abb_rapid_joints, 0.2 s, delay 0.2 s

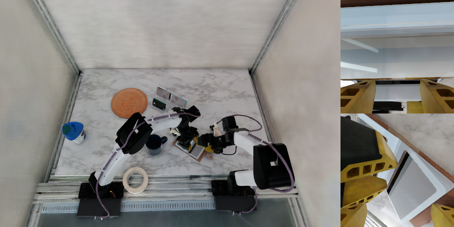R joints 6 78 29 -29 -41 18, 199 -176 42, 9 66 -74, -13 -73 -67, 63. L joints -53 135 102 -48 28 -107, 219 -132 15, -30 -40 -87, 78 -62 1, 43. Camera -160 16 970, 51 -3 -86, -2 -100 2
T_ROB_R: MoveAbsJ [6.5,78.3,28.6,-28.9,-41.1,17.8], vmax, fine, tool0;
T_ROB_R: g_MoveTo 62.8;
T_ROB_L: MoveAbsJ [-53.0,134.7,102.2,-47.8,27.6,-107.4], vmax, fine, tool0;
T_ROB_L: g_MoveTo 43.0;

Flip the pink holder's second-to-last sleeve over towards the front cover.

T_ROB_R: MoveAbsJ [7.0,79.6,29.3,-26.9,-40.4,18.2], vmax, fine, tool0;
T_ROB_R: g_MoveTo 64.0;
T_ROB_L: g_MoveTo 42.5;
